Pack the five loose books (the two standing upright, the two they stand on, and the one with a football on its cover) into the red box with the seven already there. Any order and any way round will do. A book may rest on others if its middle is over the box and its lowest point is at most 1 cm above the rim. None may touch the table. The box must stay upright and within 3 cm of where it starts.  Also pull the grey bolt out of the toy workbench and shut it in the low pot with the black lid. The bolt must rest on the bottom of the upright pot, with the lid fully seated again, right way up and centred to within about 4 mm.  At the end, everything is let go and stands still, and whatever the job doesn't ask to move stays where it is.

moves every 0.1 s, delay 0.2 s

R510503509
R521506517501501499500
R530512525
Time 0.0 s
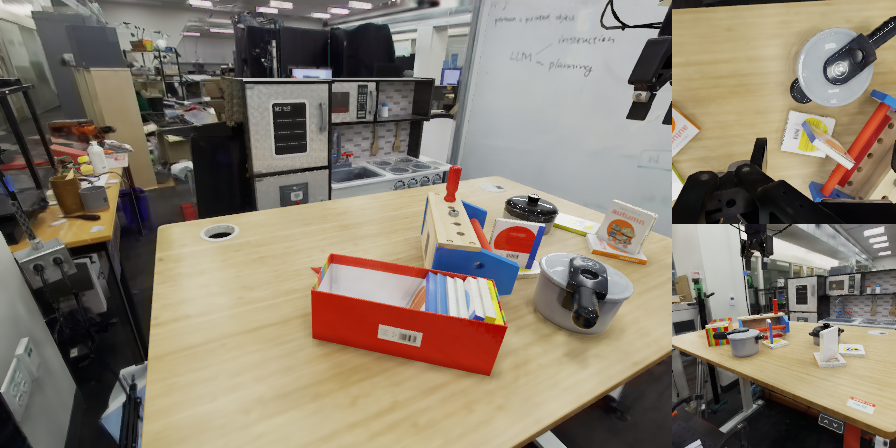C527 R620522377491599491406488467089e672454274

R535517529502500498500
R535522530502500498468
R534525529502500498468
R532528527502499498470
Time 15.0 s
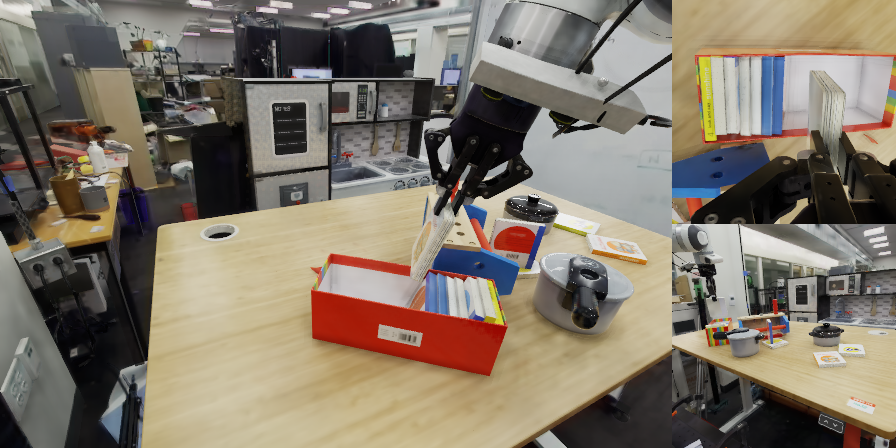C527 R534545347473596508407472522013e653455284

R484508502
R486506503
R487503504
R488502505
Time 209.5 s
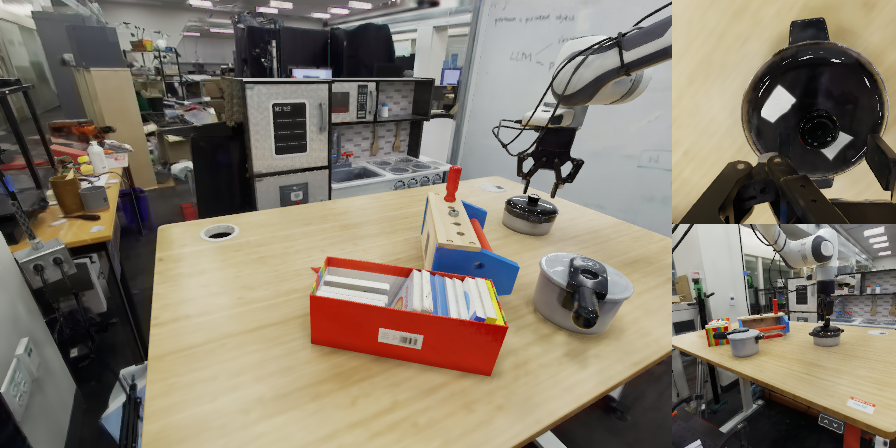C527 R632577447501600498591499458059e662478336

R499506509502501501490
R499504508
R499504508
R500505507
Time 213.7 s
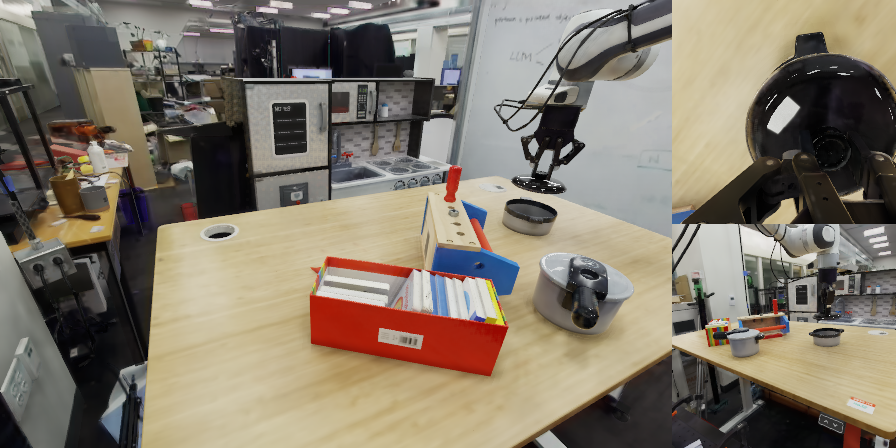C527 R631565450500600500590500456030e662478335

hold
R501500502
R501500502
R501500502
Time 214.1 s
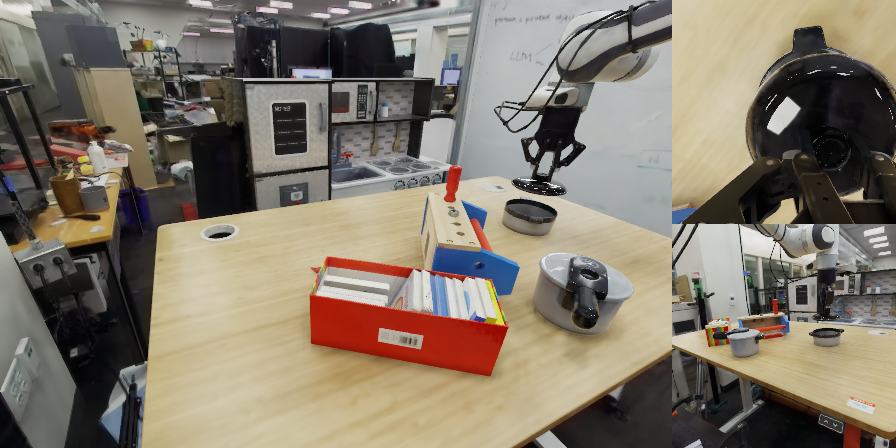C527 R631565449500600499590500456030e662477335

R501500502
R500500502
hold
hold
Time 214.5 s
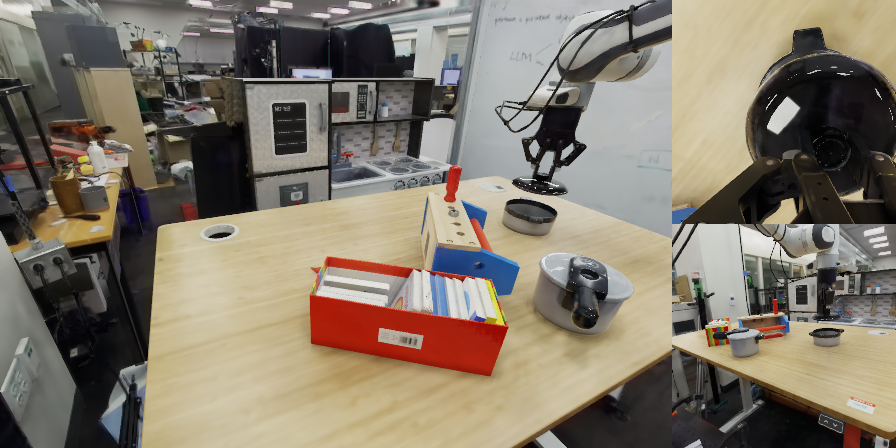C527 R632565449500600499590500457030e662477335

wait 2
R493498489
R487495478
R481493468
R478492461
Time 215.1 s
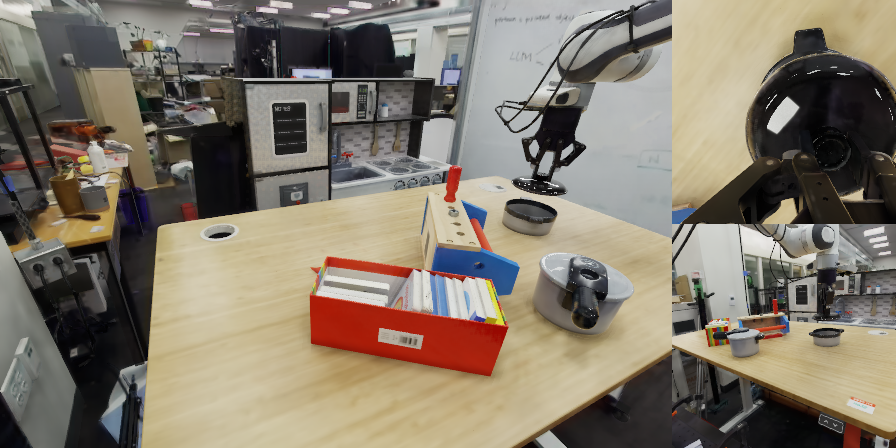C527 R631565448499600500590500457030e662476334

R477493457
R477496456
R478499456
R478502457501503499490
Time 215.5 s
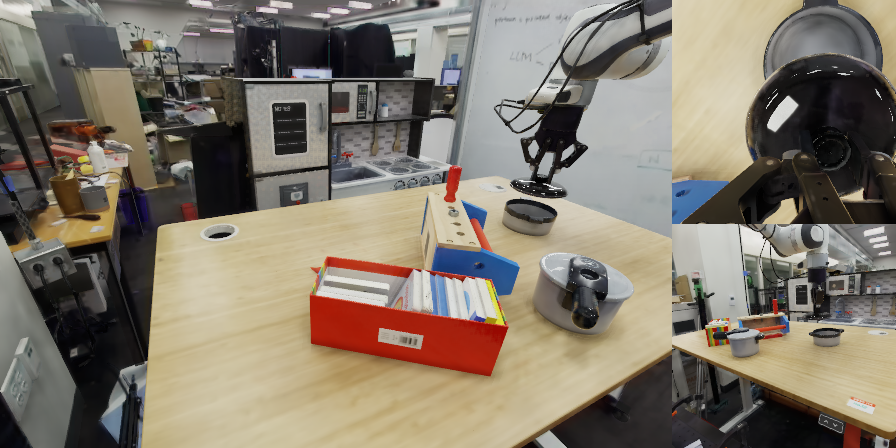C527 R625564439499600499591501459030e661471327

R479506458501503499490
R479508459501503499490
R480513461
R480516463
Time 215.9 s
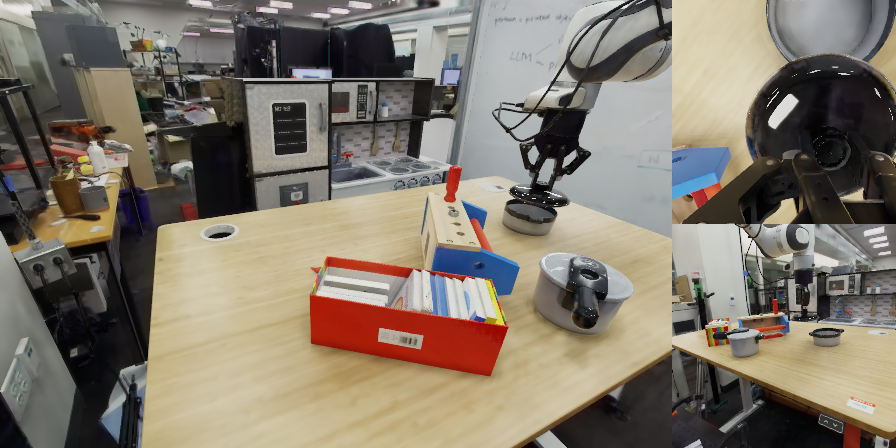C527 R619565427499600499591501459030e660466319

R481522467
R482526470
R485530476
R487533481
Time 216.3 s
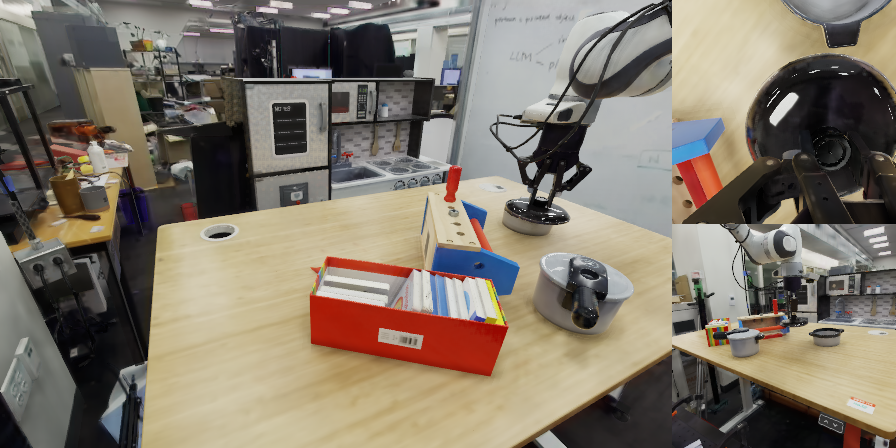C527 R614571417499600499591500459030e659463314

R490523489
R492522495
R492521500
R491522502
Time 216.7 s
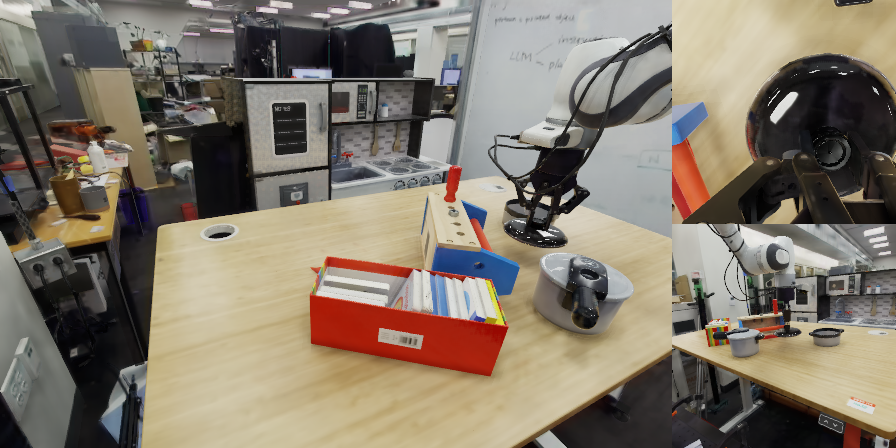C527 R612580410499600499591500458030e658462313

R491519504
R491518505
R492516507
R493513507
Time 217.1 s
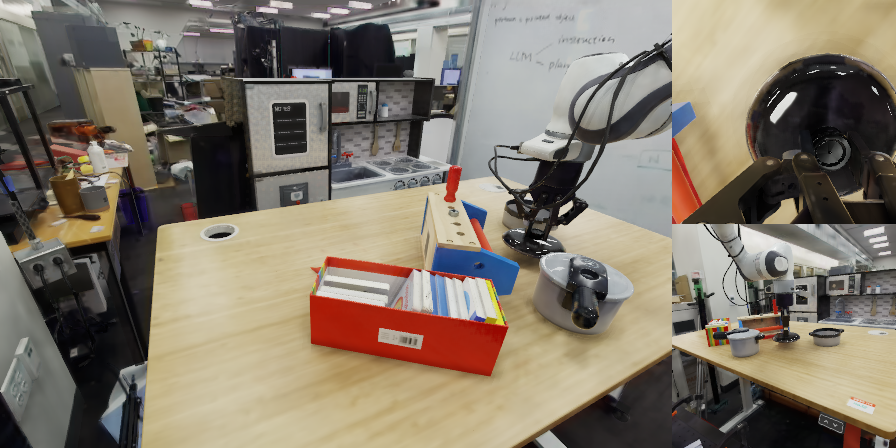C527 R611586408498600499590501457030e658463314

R493512507
R493511507
R493509508
R493509508
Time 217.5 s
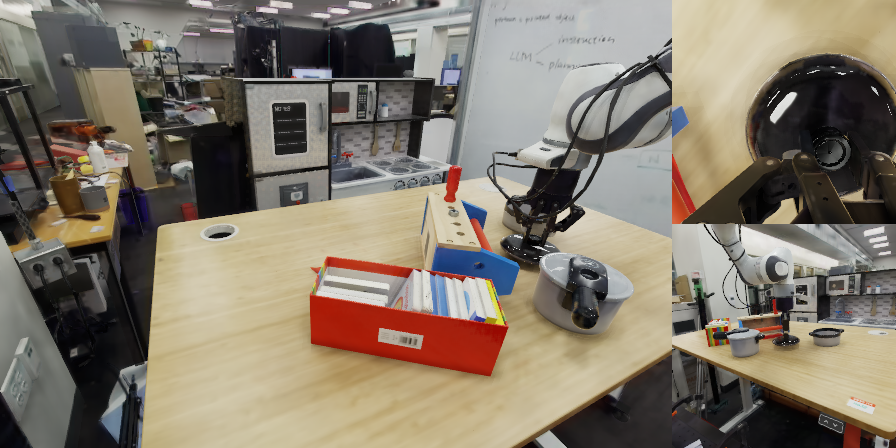C527 R611589408498600499590501457030e658464316

R493509508
R493509507
R494508507
R494506507
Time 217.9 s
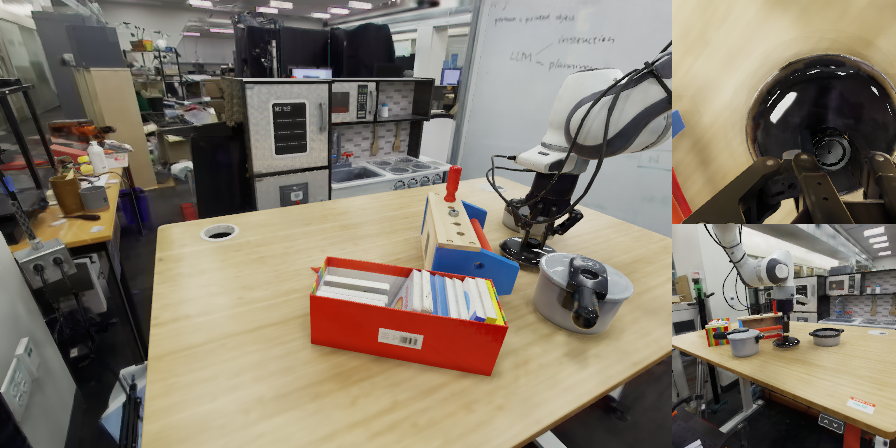C527 R611591408498600499590501457030e657465317

R494505507
R494503508501501498520
R494503508501501498520
R494503508501501498520
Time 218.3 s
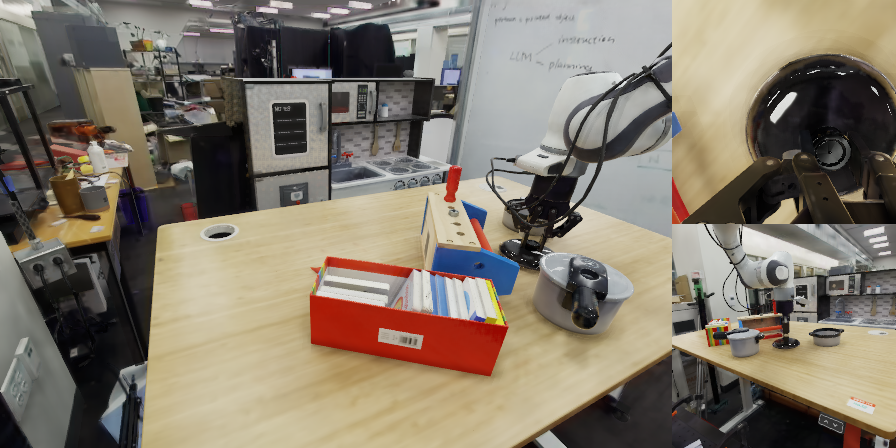C527 R611592408498600499590501457030e657465318

R494503508501501498513
R494503507501501499505
R494502507
R496501506
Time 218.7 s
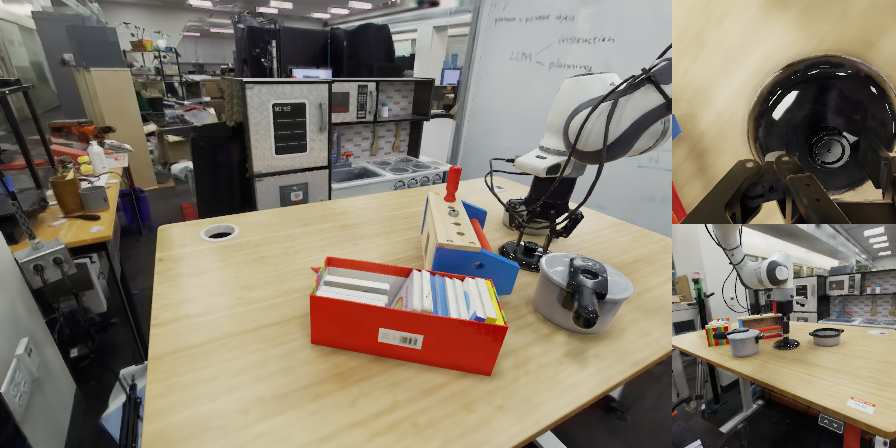C527 R611593409499600500590500457050e657465318

R498500504
hold
hold
R502499498
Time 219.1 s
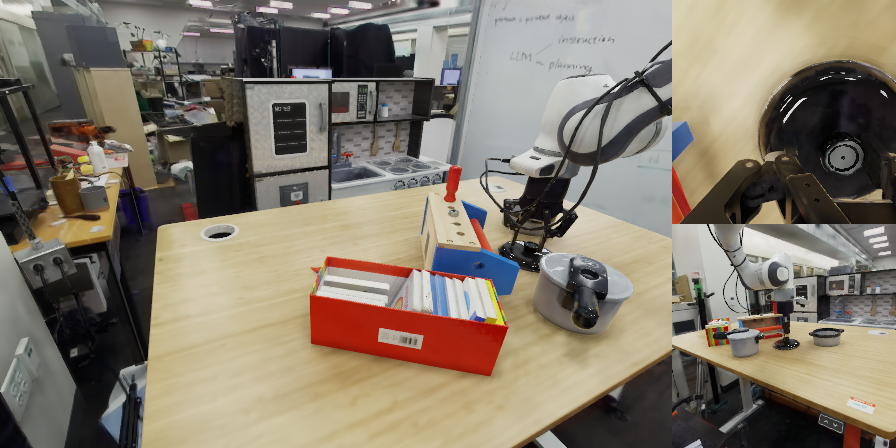C527 R609593410499600500590501456050e657466320

R502499498
R502499498
R502499498
R501499498
R501499498
R501499498
R501499498
R501499498
R501499498
R501499498
R501499498
R501499499
R501499499
R501499499
R502497498500499500506
R503495498500499500506
R504490498
R504486497
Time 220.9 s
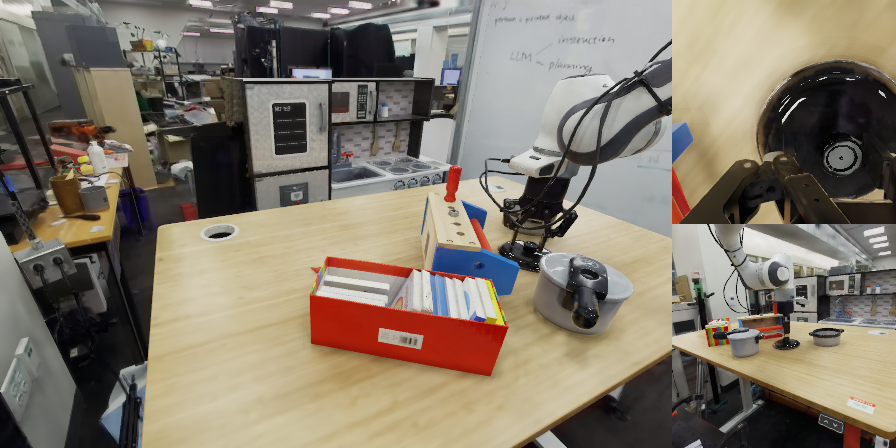C527 R609593410500600500590500456054e657466319

R503480498
R502475498
R498466497499498501500
R495460497499496501500
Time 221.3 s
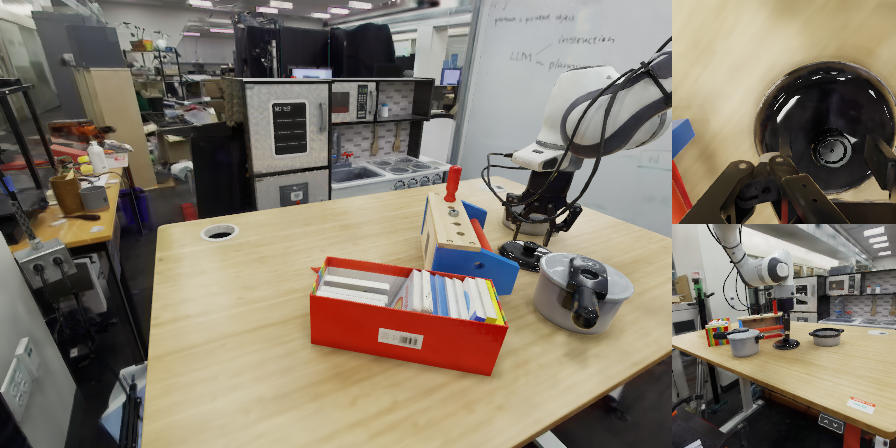C527 R610589410501600501590499456057e657465317

R488456497499495502500
R482455497499494503500
R476458496499493503485
R471461495499493503485
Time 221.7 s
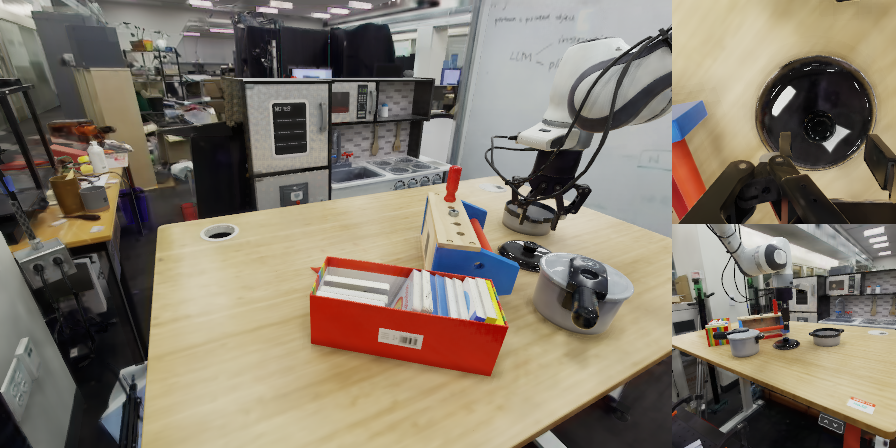C527 R610578410502600501591498458057e657462312

R466466495499493503488
R461470494498493503500
R457474494498493503500
R455477494498493503500
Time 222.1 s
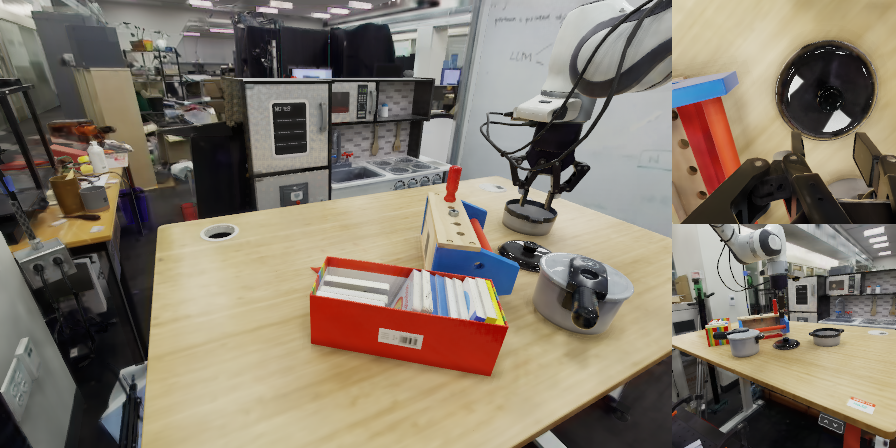C527 R604566408502600502593498463042e657460307

R453481494498494503500
R451485494498495503500
R449489495498495503500
R448493496498496502500
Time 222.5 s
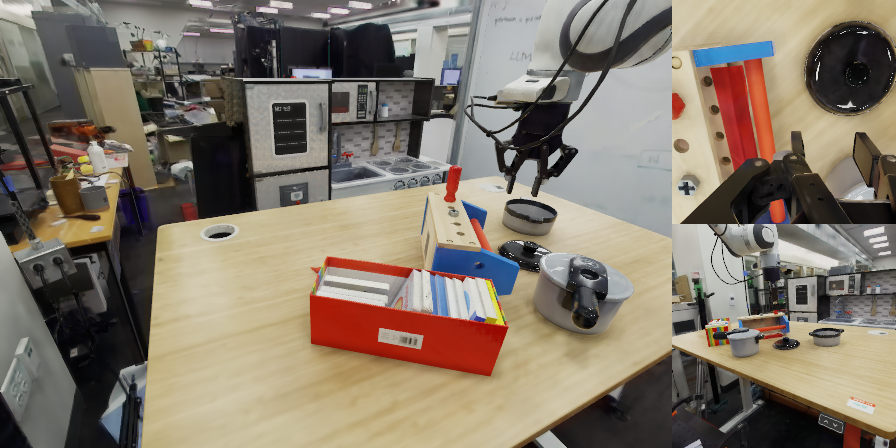C527 R593558405502600502595499469042e655460306

R447497498498496502500
R447500499498496501500
R461503503498497501500
R464506504498498501500
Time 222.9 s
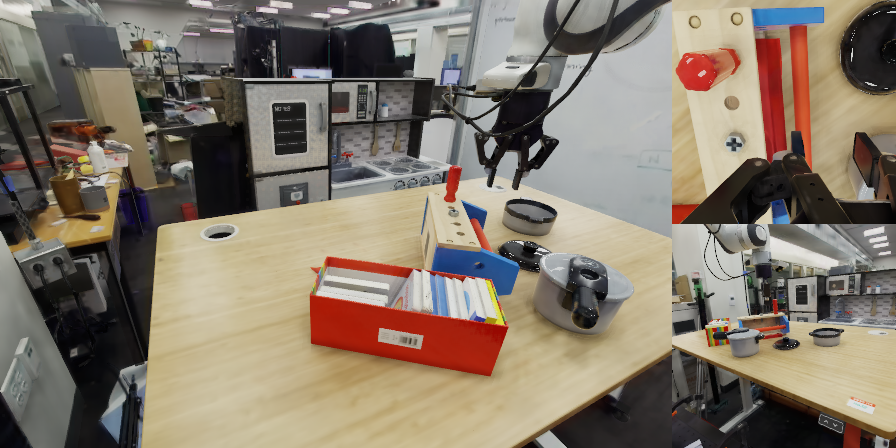C527 R580554401501600501597499475042e652461307

R467507505498498501500
R467507504
R472506504
R475508504499499501500
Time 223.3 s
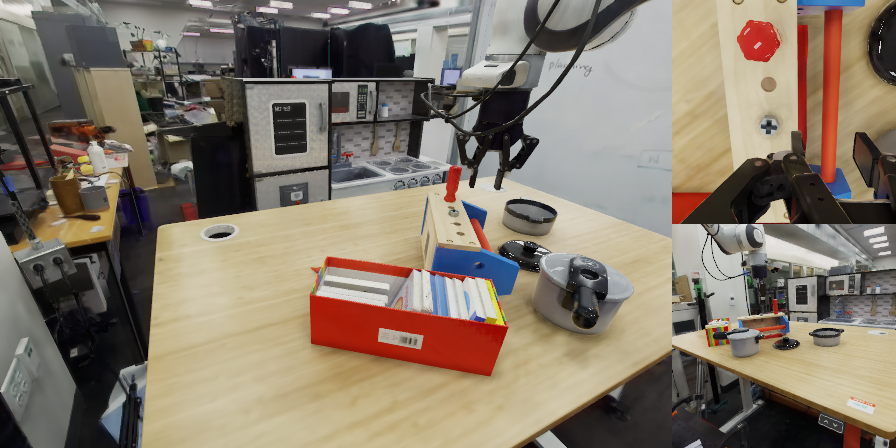C527 R571554399501600501598499478042e649463311

R478509505
R480510505
R481511505499499501500
R481510504
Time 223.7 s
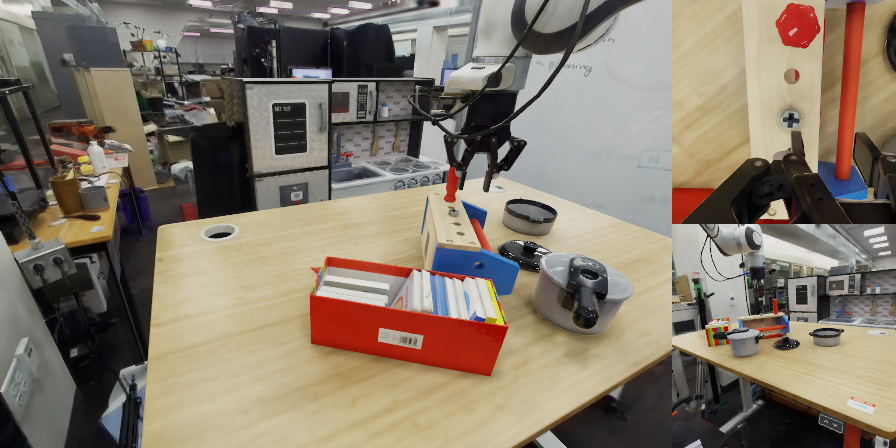C527 R566555398501600501598499480042e647465313

R482510504
R482510504
R483509505499499502500
R485508506
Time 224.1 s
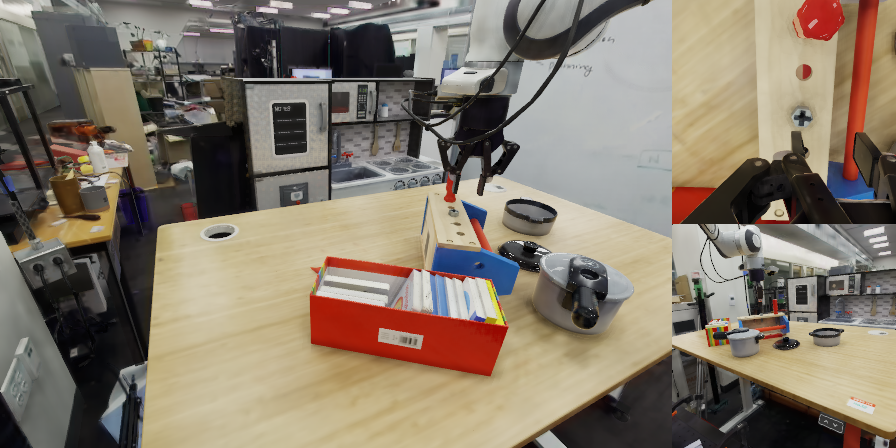C527 R563557398501600500598499481042e646466315

R487506506
R489505507
R489505506
R490505506
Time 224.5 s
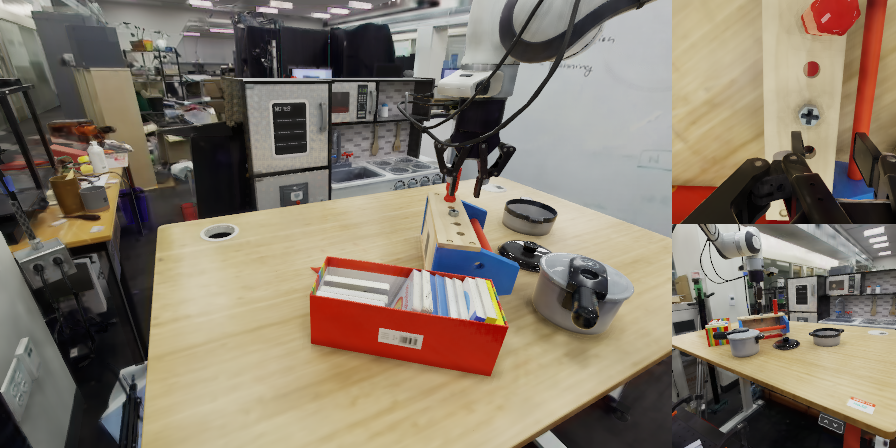C527 R562557397501600500598499482042e646466315

R490505506
R491505506
R493504505
R495503503
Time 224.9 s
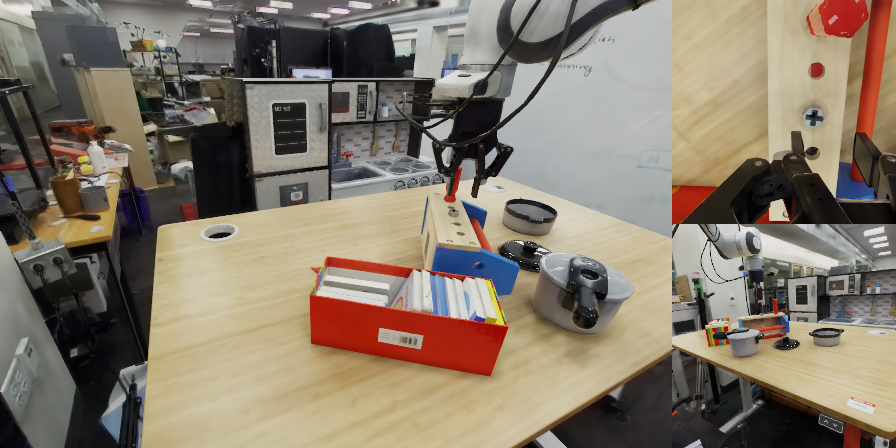C527 R561558398501600500598499482042e645467316

R497501502
hold
hold
R501498499
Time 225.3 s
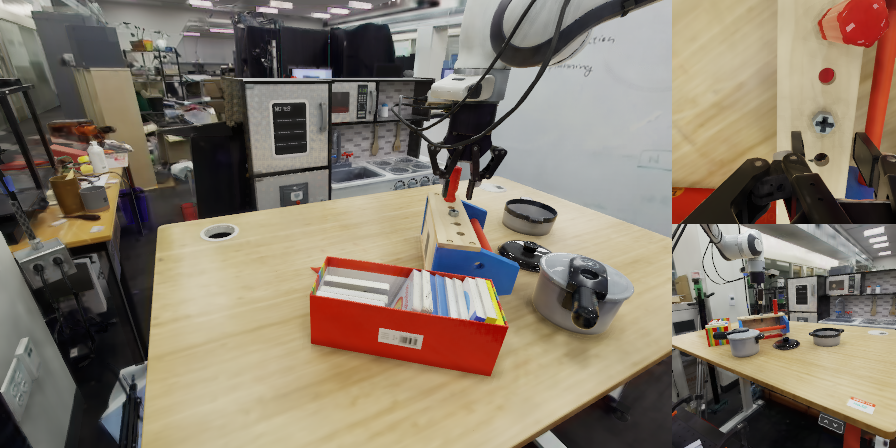C527 R559559399500600499598500482042e645468318

R501499499
R502499499
R502499499
R502499499
R502499499
R502499499
R504509500
R505519500
R506525500
R506528500
R505525501
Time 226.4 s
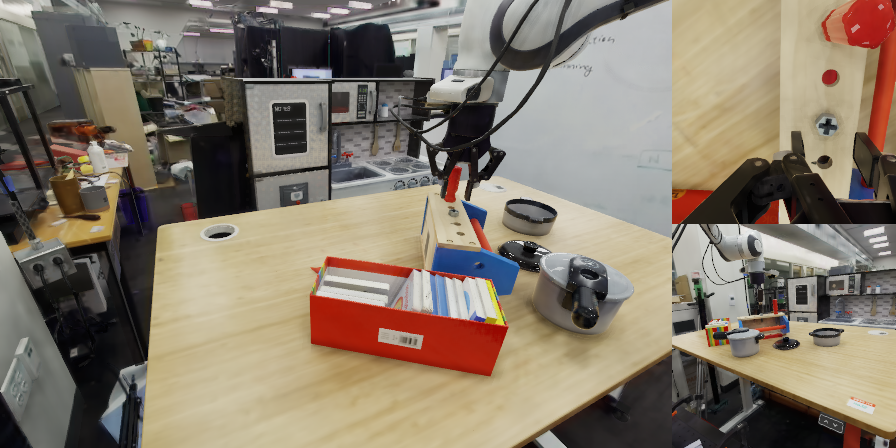C527 R559561399499600500598501482042e644469318

R503522502
R502515502500501500493
R502510502500501500493
R502507502500500500495
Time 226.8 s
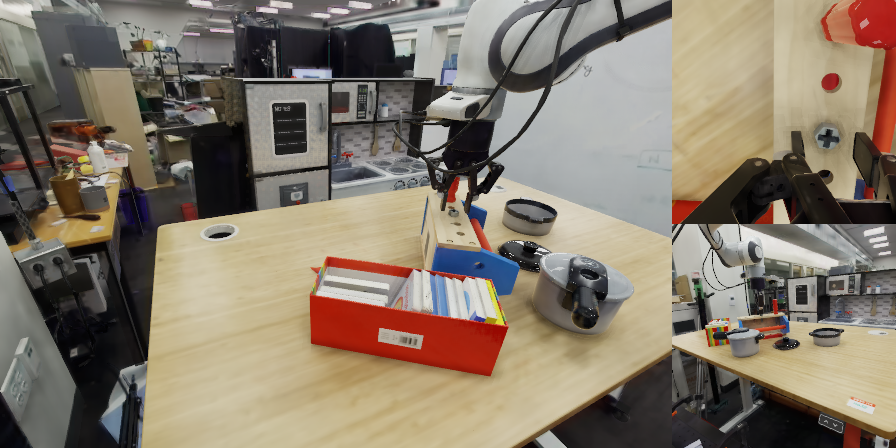C527 R559567399500600500598500482041e644469319

R502505502
R502505501
R502505501
R502504501
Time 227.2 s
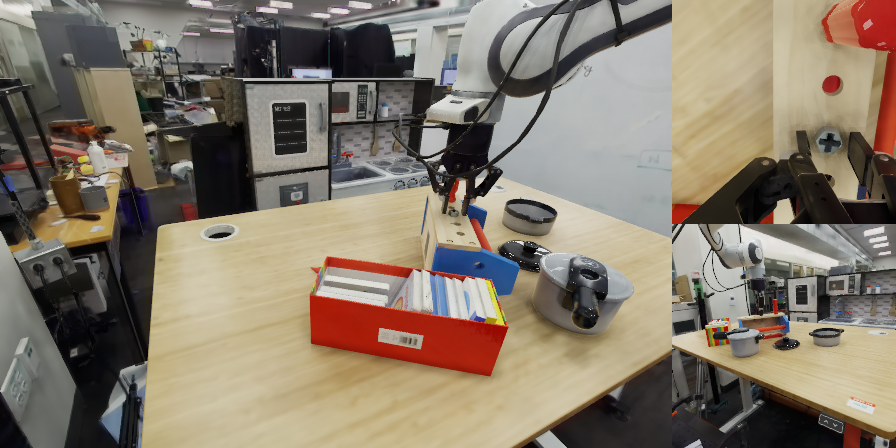C527 R559568399500600500598500482034e644469320

R501502501
hold
hold
R500499500500500500466
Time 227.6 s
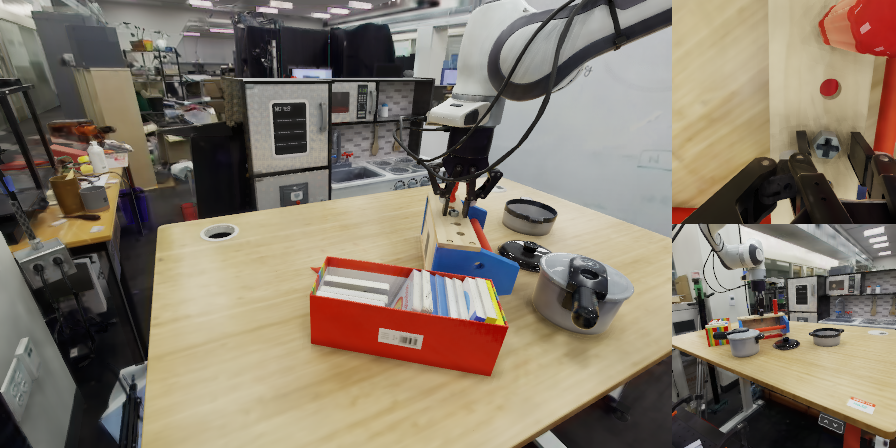C527 R560569399500600500598500481034e644469320

R500499500500500500466
R500500500500500500469
R500500500500500500478
R500500500500500500482
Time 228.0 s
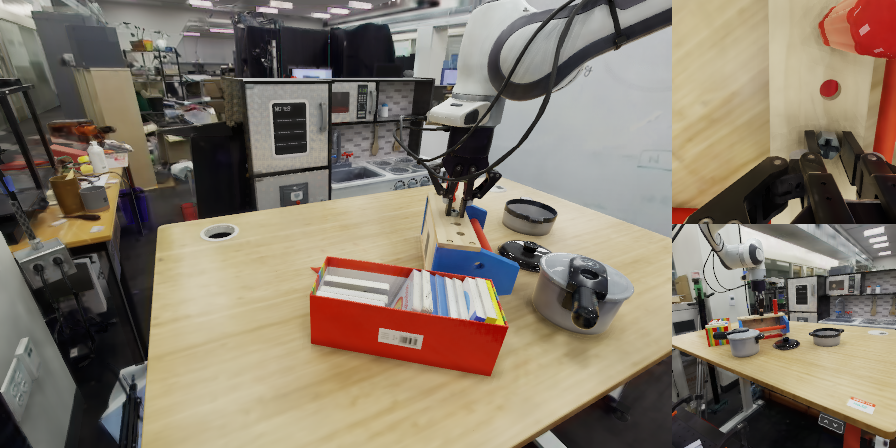C527 R560569400500600500598500481020e644469320

R500500500500500500482
R500500500500500500482
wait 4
R500498500
R500495500
R500490500
R500484500
R500476499
R500469498
R501463497
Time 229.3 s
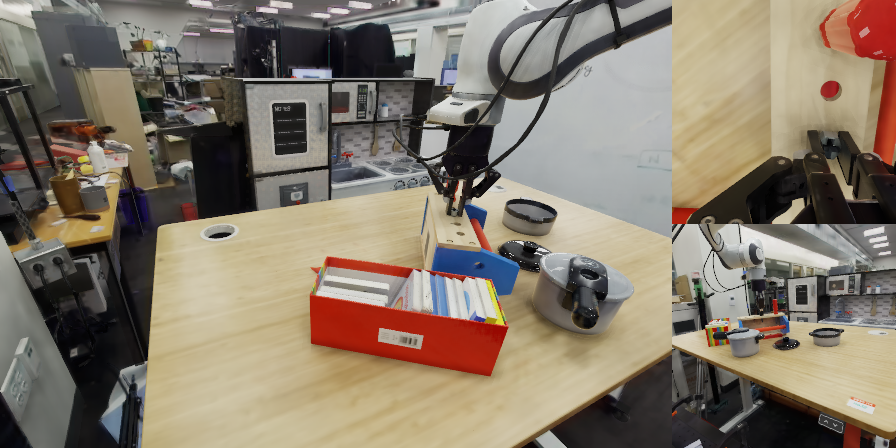C527 R560568400499600501598501481018e644469320

R501460496
R500459495
R500460495
R500470494
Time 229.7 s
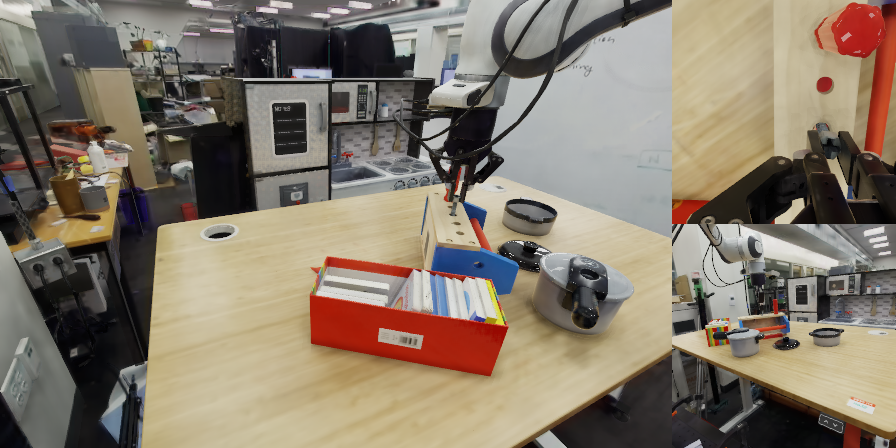C527 R560560401500600502598500481018e645468318

R500481493497499500490
R499489492496499500490
R499493492496499500490
R499494492496499500490
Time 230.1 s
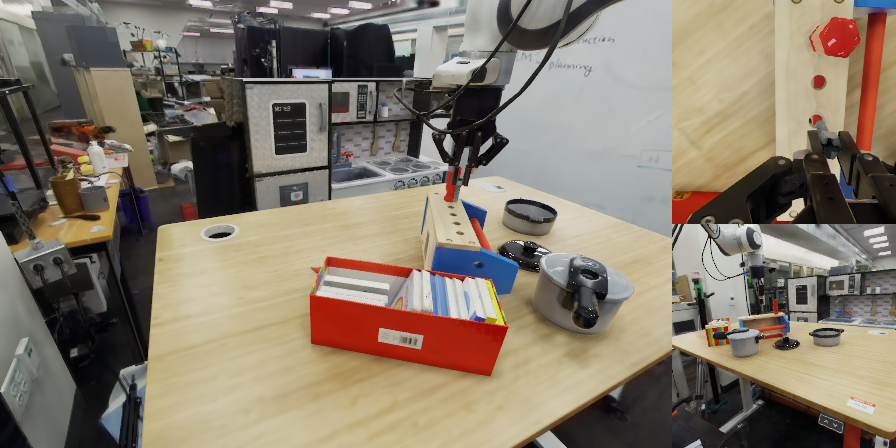C527 R560553402500600503598500480018e645467316

R498494493497499501490
R498494495
R498496497
R500498498
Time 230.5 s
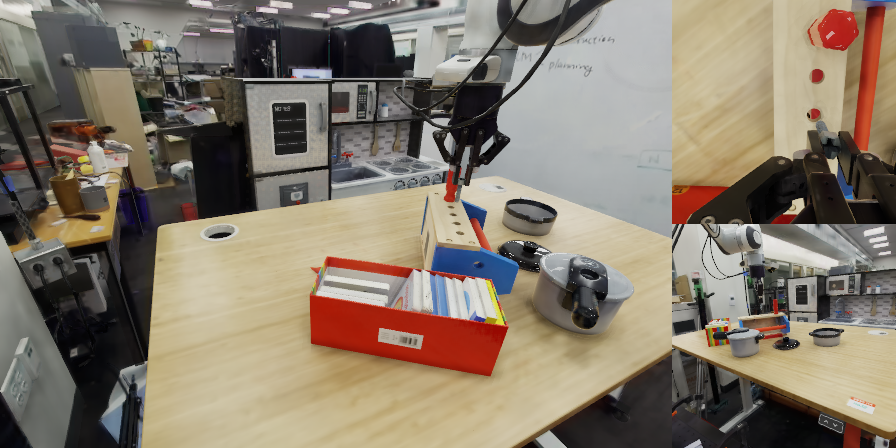C527 R560552400500600501598500481018e645467316

hold
hold
hold
R513499508
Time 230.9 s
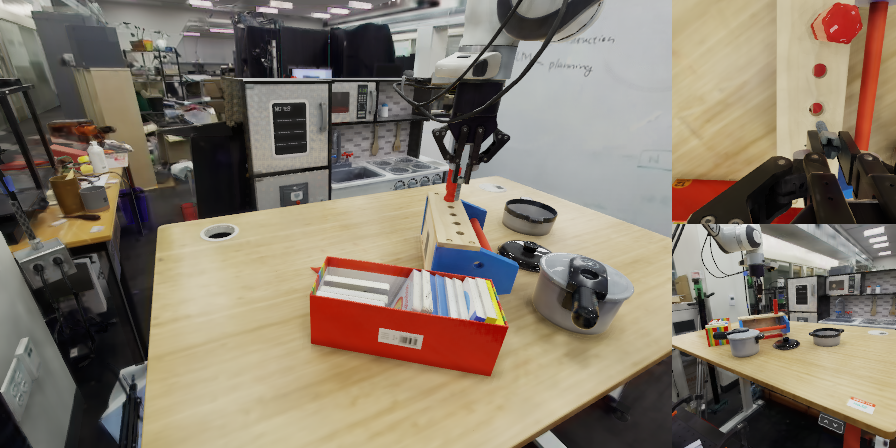C527 R560551400500600500598500481018e645467316

R524499516500502500490
R534500522500503500490
R539501525500504500490
R541502525500504500490
R541504524500504499490
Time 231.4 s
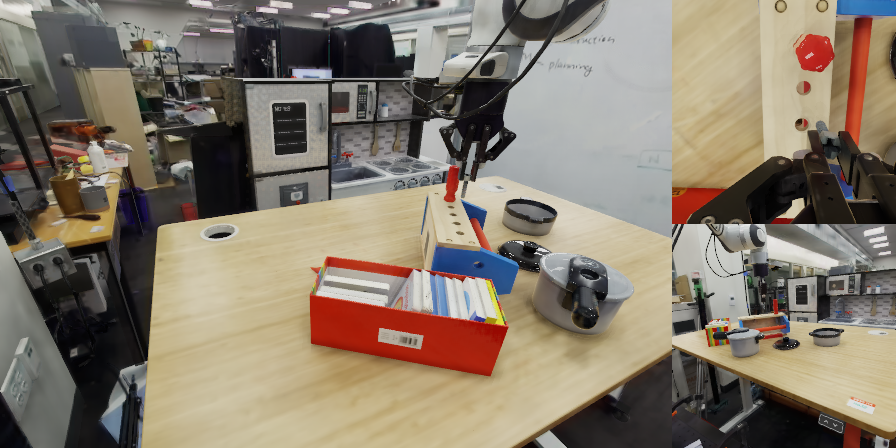C527 R565551404500600500598500480018e647467317

R540505522501504499490
R539506521501504499490
R538507521501504499490
R538508522501504500490
